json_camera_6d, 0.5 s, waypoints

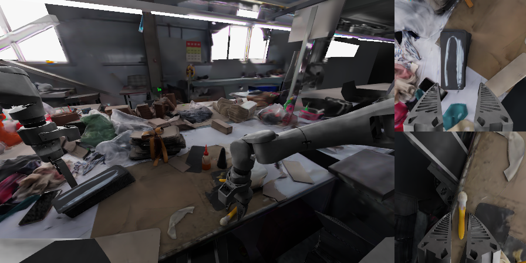R 156 351 581, 1 90 44, -64 -33 69, 49. L -531 190 552, 1 90 44, 84 23 -49, 119. Base. Camera 587, 0 -90 -45
{"right": {"position": [0.156, 0.351, 0.581], "rotation": [-0.770, 0.284, -0.571, -0.638, -0.333, 0.694], "gripper": 0.049}, "left": {"position": [-0.531, 0.190, 0.552], "rotation": [0.545, -0.375, 0.750, 0.839, 0.234, -0.492], "gripper": 0.119}, "base": [0.000, 0.000, 0.000]}

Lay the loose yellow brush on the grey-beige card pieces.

{"right": {"position": [0.154, 0.348, 0.584], "rotation": [-0.767, 0.291, -0.572, -0.642, -0.340, 0.687], "gripper": 0.050}, "left": {"position": [-0.530, 0.188, 0.551], "rotation": [0.543, -0.378, 0.749, 0.840, 0.234, -0.490], "gripper": 0.120}, "base": [0.000, 0.000, 0.000]}
